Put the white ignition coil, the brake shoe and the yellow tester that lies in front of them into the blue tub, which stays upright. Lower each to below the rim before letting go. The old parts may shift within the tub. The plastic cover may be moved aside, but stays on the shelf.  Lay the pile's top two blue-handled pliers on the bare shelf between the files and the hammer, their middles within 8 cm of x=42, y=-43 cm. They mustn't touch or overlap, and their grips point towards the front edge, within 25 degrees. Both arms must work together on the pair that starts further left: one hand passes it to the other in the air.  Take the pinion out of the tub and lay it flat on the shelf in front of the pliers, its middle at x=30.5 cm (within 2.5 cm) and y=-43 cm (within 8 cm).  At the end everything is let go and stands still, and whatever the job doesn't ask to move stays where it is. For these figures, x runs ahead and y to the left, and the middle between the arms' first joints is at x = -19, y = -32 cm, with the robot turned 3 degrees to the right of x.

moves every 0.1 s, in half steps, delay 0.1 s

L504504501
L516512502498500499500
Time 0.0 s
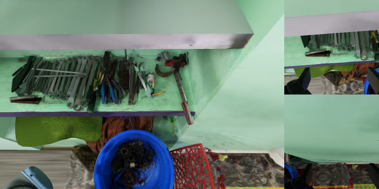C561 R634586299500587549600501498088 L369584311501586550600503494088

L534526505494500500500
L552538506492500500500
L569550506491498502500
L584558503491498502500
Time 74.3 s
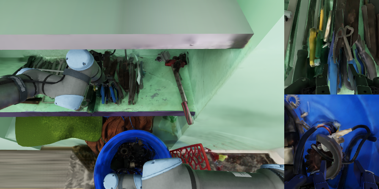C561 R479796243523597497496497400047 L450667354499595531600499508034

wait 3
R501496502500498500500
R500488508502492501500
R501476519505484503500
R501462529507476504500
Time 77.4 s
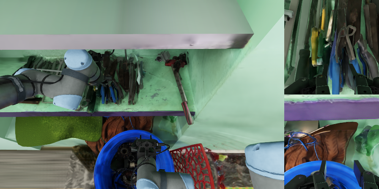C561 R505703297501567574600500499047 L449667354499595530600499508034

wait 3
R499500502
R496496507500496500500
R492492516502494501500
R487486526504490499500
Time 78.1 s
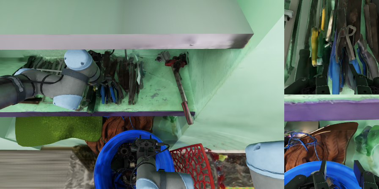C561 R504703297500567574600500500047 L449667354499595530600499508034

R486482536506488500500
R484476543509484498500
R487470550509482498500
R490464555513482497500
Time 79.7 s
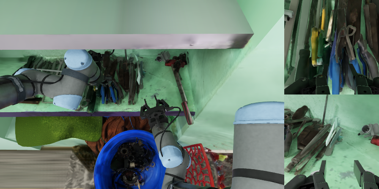C561 R511669337481531593594478526047 L449667354499595530600499508034

R545468533517500490500
R539476525515502491500
R529484516510502494500
R518492509505502495500
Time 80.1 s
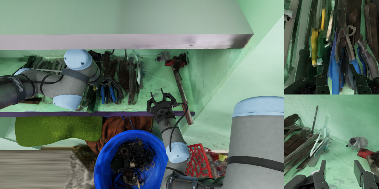C561 R518663343483522596593471523047 L449667354499595530600499508034

R509498504
R504502501
hold
hold
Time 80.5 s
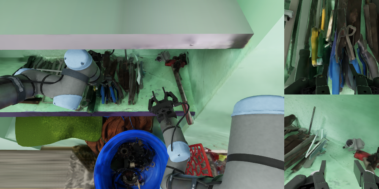C561 R520662343484521596592469522047 L449667354499595530600499508034

hold
L500508500498500499500
L500516500494500500500
L501524502490500499500
L501524502490500499500
L501526504488500499500
L498526506487500501500
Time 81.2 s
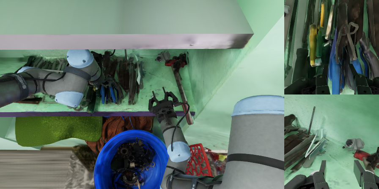C561 R520662343484521596592469522047 L449672354499597525600499509034

L500524508487500501500
L500524508487500501500
L500520506490502499500
L498518506490502499500
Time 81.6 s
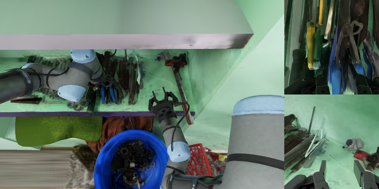C561 R520662343484521596592469522047 L449676355498599517600500509034

L499510504
L499504502
L500500500500500500467
L500500500500500500467
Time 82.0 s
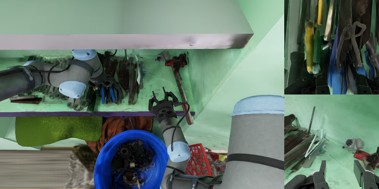C561 R520662343484521596592469522047 L449678356499599514600500508033

L500500500500500500469
L500500500500500500478
L500500500500500500479
L500500500500500500478
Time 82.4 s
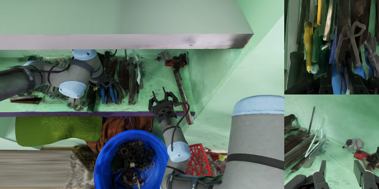C561 R520662343484521596592469522047 L449678356499599514600500508022

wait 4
L500494500506500502490
L498488499510500501490
L499484498516500502490
L502480499516500500490
L503480497516500500490
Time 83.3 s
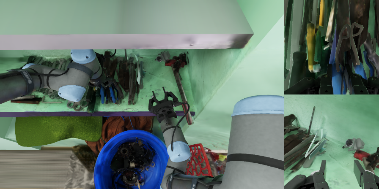C561 R520662343484521596592469522047 L448676355498598520600500508022

L502478499516500500490
L503478495516500500490
L504478493516500500490
L503476488516500500490
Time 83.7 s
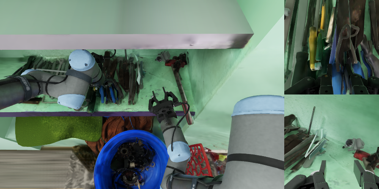C561 R520662343484521596592469522047 L448673355497596529600500508022

L502474486516500502490
L502472484516500502490
L502472484515500500490
L503472482515500500490
